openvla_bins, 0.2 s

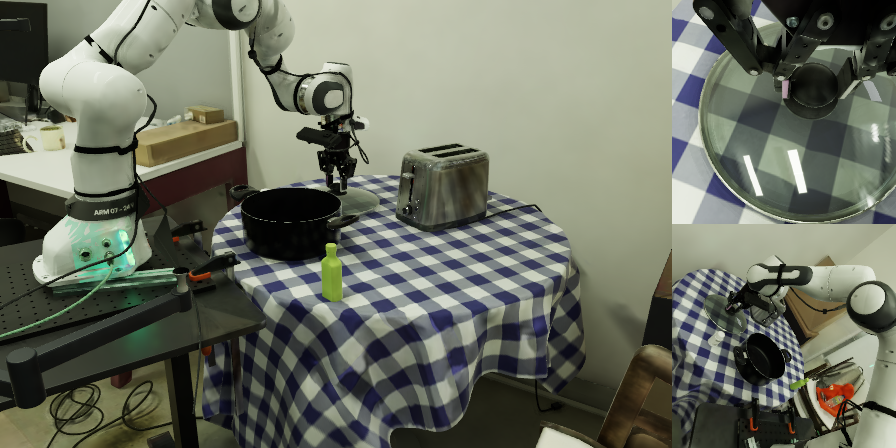R 1 -108 1729, -2 93 38, 72 27 -64, 48. Camera 609, 0 -93 -38

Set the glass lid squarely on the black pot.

128 97 116 128 128 128 21
